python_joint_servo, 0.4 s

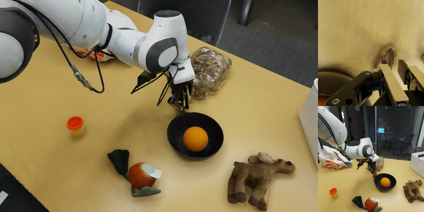R joints 4 31 -14 -101 -9 135 79, 665 -141 26, 4 -24 -97, 98 17 -1, 23. Camera 138 -466 735, 51 42 -75, 65 -76 1
arm.servo_j([0.074, 0.538, -0.251, -1.768, -0.164, 2.364, 1.372])
arm.gripper.move(0.023)

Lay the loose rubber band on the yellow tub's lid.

arm.servo_j([0.077, 0.564, -0.261, -1.761, -0.174, 2.394, 1.378])
